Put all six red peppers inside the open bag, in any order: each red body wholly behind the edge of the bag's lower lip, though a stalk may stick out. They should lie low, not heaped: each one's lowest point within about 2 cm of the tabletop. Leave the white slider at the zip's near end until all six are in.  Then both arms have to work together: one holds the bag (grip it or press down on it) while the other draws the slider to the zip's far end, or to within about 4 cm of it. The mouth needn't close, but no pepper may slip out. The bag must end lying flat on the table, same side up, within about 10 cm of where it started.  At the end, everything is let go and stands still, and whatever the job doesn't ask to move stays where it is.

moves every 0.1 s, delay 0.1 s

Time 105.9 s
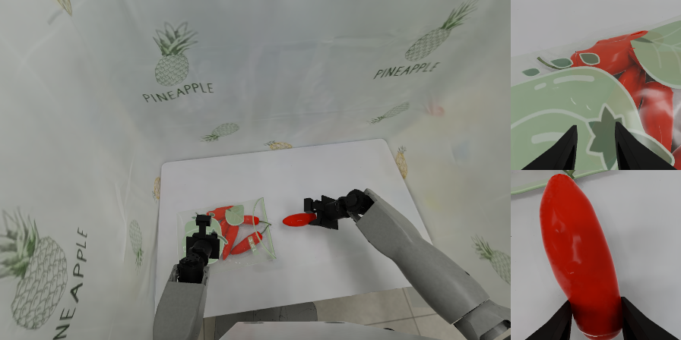C562 R546719317450586505508499600039e616638221 L461717305504577564600501493031e457641167 E500562

R477512490499497501490 L500502498
R488507497 L500502498
R498502501 L499502498
R502498502 L499502498
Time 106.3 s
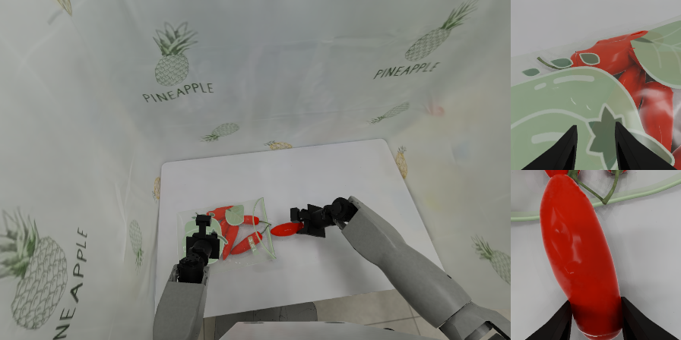C562 R537723312448585501504502600039e612640220 L461717305504577564600501493031e457641167 E500562

R502498502 L500502498
L500502498
L499502498
L499502498
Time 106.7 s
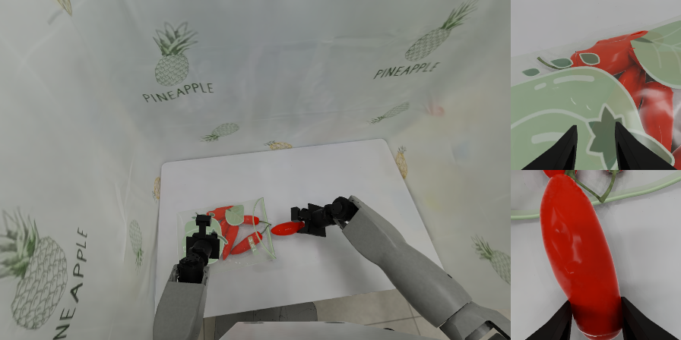C562 R538723312448586501504501600039e611641221 L461717305504577564600501493031e457641167 E500562

L500502498
L500502497
L499502498
L499502498
L500502498
L500502498
R491502507500500497490 L499503496
R481504515500500494490 L499505495
R466502518500500495490 L499504496
R453499516500499497490 L499504495
R450499506 L500504495
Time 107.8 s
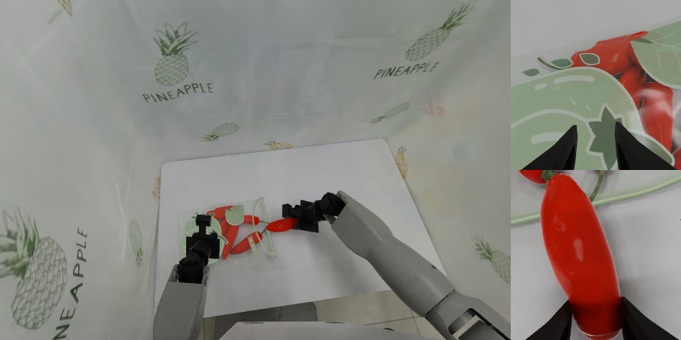C562 R531726317455590501504500600039e606642226 L461717305504576564600501493031e457641167 E500562

R450499499 L500504495
R455500494500501502490 L499504495
R457502491499500504490 L499504495
R460504492499500505490 L499504495
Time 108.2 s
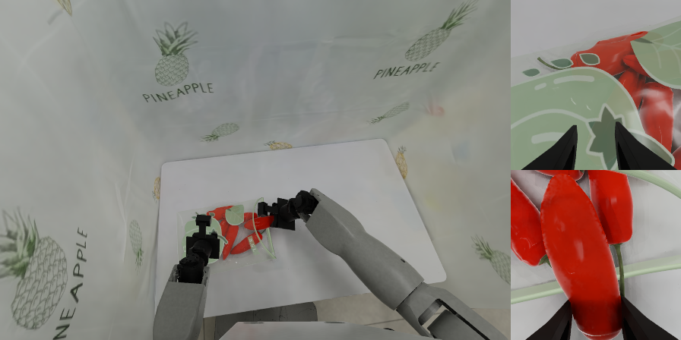C562 R513725317454589502503499600039e594645230 L461717305504576564600501493031e457641167 E500562

R463506493500500505490 L499504495
R470505494500500505490 L499503496
R478506493499500504490 L500502497
R489504496 L500502497
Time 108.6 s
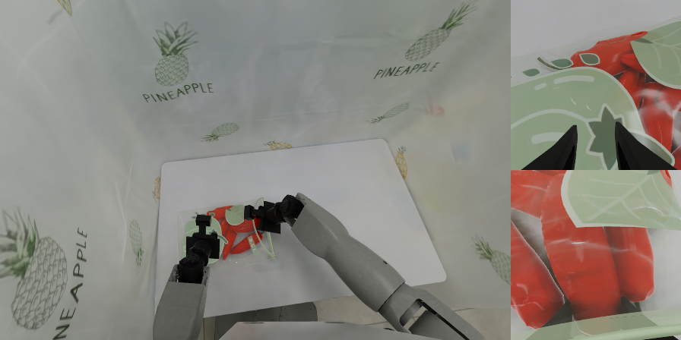C562 R501727316449586502503499600038e587647229 L461717305504576564600501493031e457641167 E500562

R495501497 L500502497
R499500498 L499502497
L499502497
L499502497
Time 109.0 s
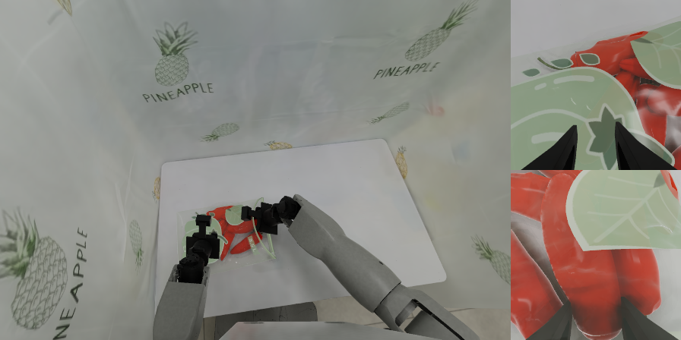C562 R499728315448585502503499600038e585647229 L461717305504576564600501493031e457641167 E500562

L500502497
L500502497
L499502497
L499502497
L499502497
L500502497
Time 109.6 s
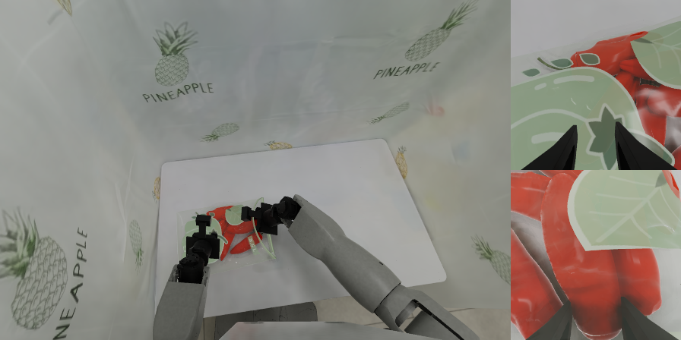C562 R499728315448585502503500600038e585647229 L461717305504576564600501493031e457641167 E500562

L500502497
L499502497
R500499500500500500515 L499502497
R500499500500500500515 L500502497
R500499500500500500513 L500502497
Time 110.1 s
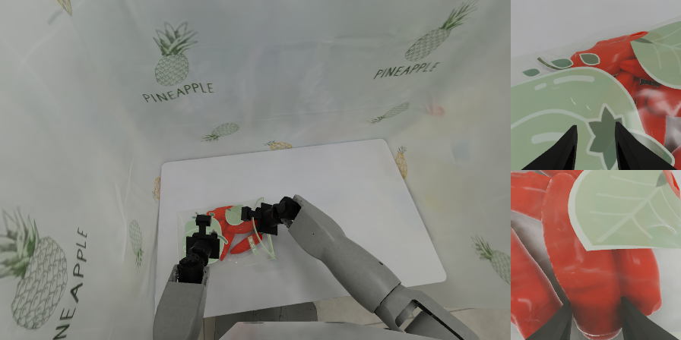C562 R499728315448585502503500600044e585647229 L461717305504576564600501493031e457641167 E500562

L499502497
L499502497
L500502497
L500502497
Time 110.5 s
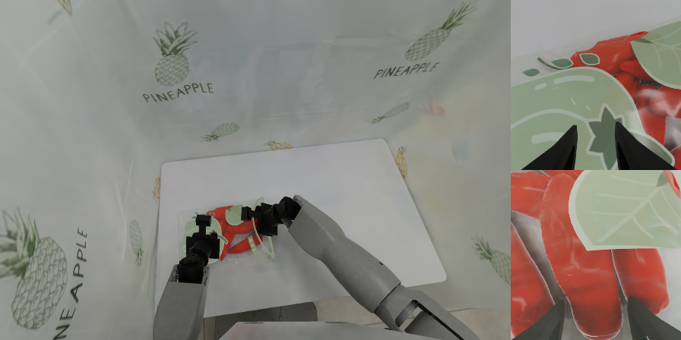C562 R499728315448585502503500600051e585647229 L461717305504576564600501493031e457641167 E500562

R509494500 L499503496
R517490500 L499505495
R531485499 L499506494
R540482501 L499507493
R543480496500499501500 L499508491
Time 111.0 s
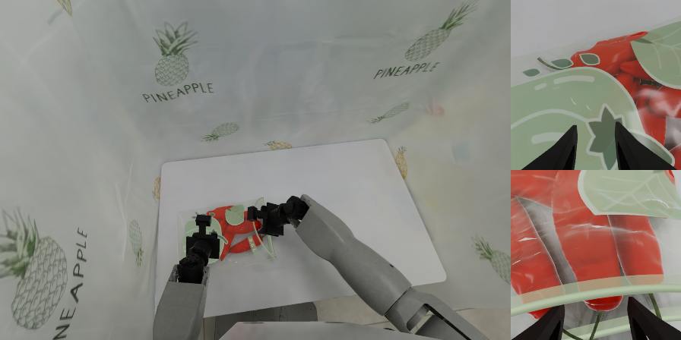C562 R505724314448585501503500600051e592646227 L461717305504576565600501493031e457641167 E500562

R542481491500498502500 L499509490
R535485472500494509500 L499509490497500500500
R528488458500490515500 L499509490497500500500
R520496450498489515500 L499509491497500500500
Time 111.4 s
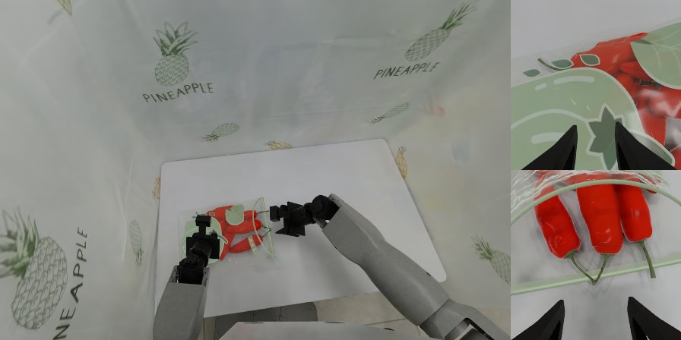C562 R519715309439579499498499600051e605643220 L461717305504575566600501493031e457641167 E500562

R513500451497489514500 L499509491496500500500
R507498466498492512500 L499509490496500500500
R506498476499495508500 L499509491496500500500
R504498491500498504500 L499509491496500500500
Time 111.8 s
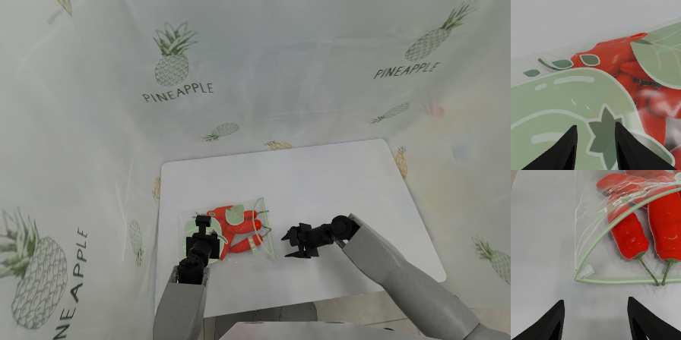C562 R524715291426566487484501599051e614640211 L461717305504575566600501493031e457641167 E500562

R503499498 L499509490496500500500
R501499501 L499509490496500500500
R501498502 L499509490496500500500
R501498502 L499509490496500500500
R500498501 L499509491496500500500
L499509491496500500500
L499509490496500500500
L499509490496500500500
L499509490496500500500
L499509490496500500500
L499509490496500500500
L499509491496500500500
R493506499500500500493 L499509490496500500500
R485512498500500500493 L499509490496500500500
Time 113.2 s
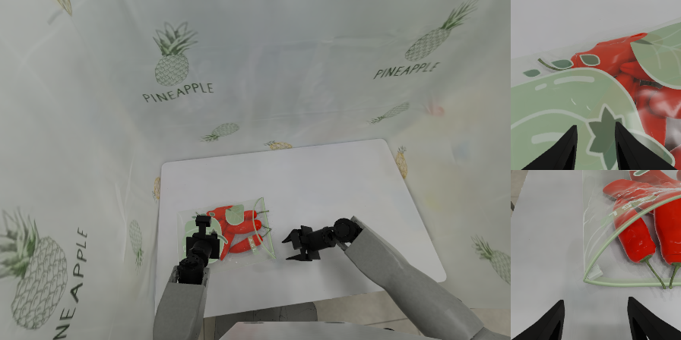C562 R524715290424564486483501598051e615639210 L461717305504575566600501493031e457641167 E500562

R479515497 L499510490496500500500
R474515495 L499510489496500500500
R479512497 L499510489496500500500
R486509499 L499510489496500500500
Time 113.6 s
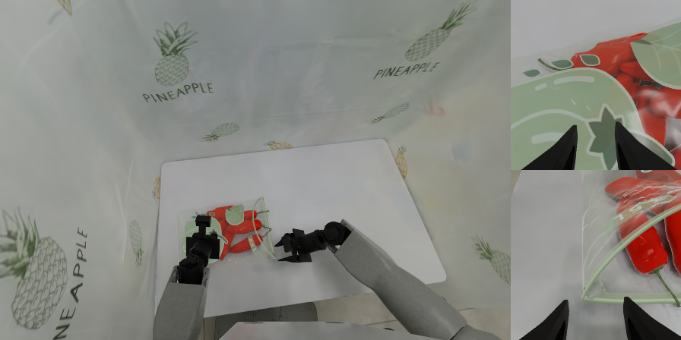C562 R517721288424564486482501598044e609642211 L461717305504575566600501493031e457641167 E500562

R490505500 L499510489496500500500
R493504500 L499510489496500500500
R496502500 L499510489496500500500
R498501500 L499510489496500500500
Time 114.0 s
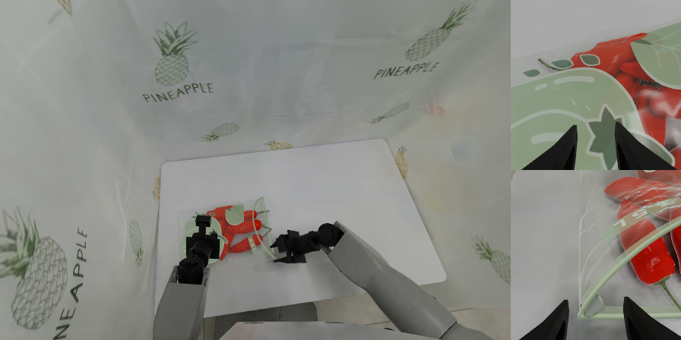C562 R515723288424564486483501598044e606643211 L461717305504575566600501493031e457641167 E500562

R497500500 L499510489496500500500
R498500500 L499510489496500500500
L499510489496500500500
L499510489496500500500
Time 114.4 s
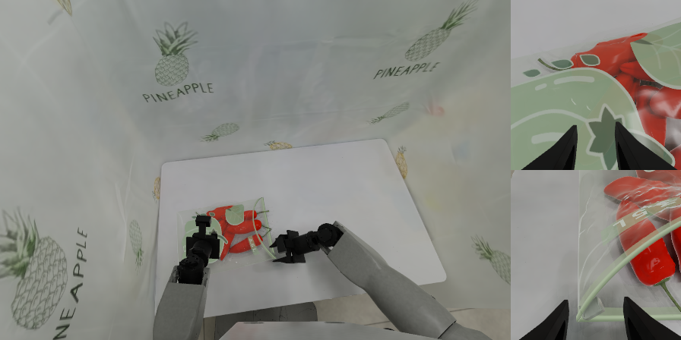C562 R514723289424564486483501598044e606643211 L461717305504575566600501493031e457641167 E500562

L499510489496500500500
L499510489496500500500
L499510489496500500500
L499510489496500500500
L499510489496500500500
L499510489496500500500
L499510489496500500500
R500499500500499500466 L499510489496500500500
R500499500500499500466 L499510489496500500500
R500499500500500500481 L499510489496500500500
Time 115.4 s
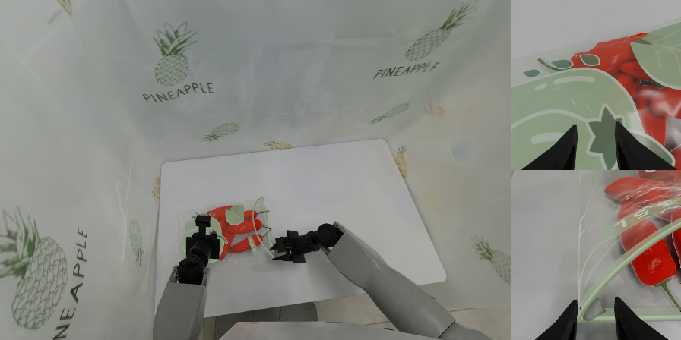C562 R514723288424564486482501598025e606643211 L461717305504575566600501493031e457641167 E500562

R500499501500500500492 L499510489496500500500
R500499500500500500491 L499510489496500500500
R500499500500500500491 L499510489496500500500
R499499505 L499510489496500500500
R498498509 L499510489496500500500
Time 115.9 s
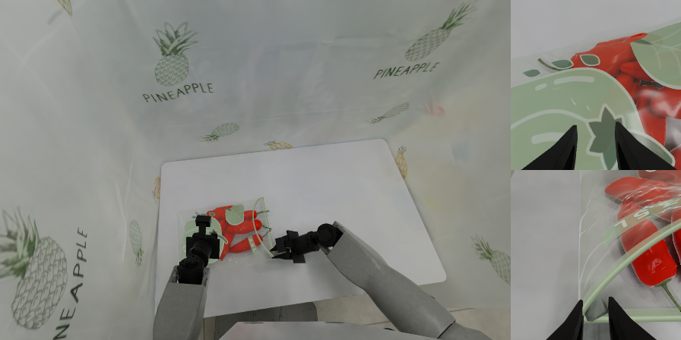C562 R514723289424564486482501598020e606643212 L461717305504575566600501493031e457641167 E500562

R497498518 L499510489496500500500
R496498522 L499510489496500500500
R495497529 L499510489496500500500
R494497533 L499510489496500500500
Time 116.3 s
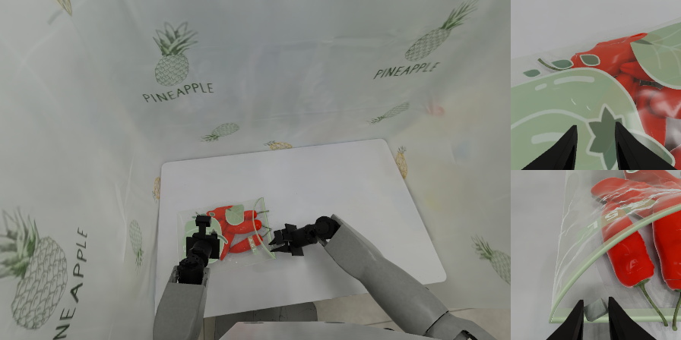C562 R513723295424564486482501598020e603644217 L461717305504575566600501493031e457641167 E500562

R494497535 L499510489496500500500
R494497536 L499510489496500500500
R494497535 L499510489496500500500
R494497535 L499510489496500500500
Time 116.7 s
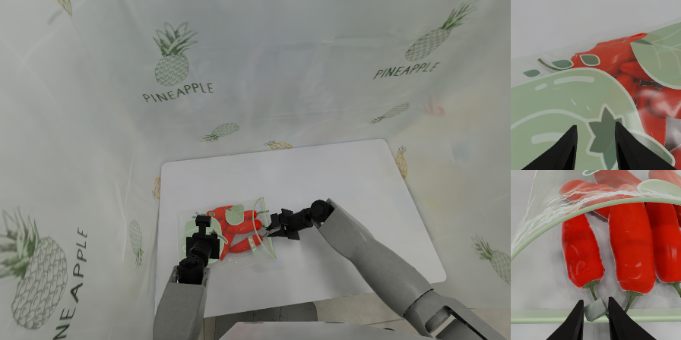C562 R510722308424564486482500598020e597645227 L461717305504575566600501493031e457641166 E500562

R494497535 L499510489496500500500
R494497535 L499510489496500500500
R494497535 L499510489496500500500
R494497534 L499510489496500500500
